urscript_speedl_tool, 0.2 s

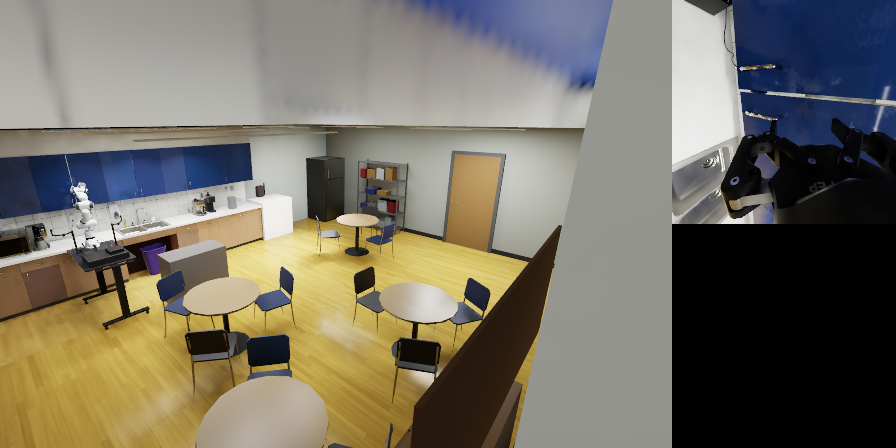R -4036 1110 5042, -68 53 51, -43 -85 32, 87. Camera 1906, 0 30 95, 100 0 0

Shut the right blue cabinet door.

halt
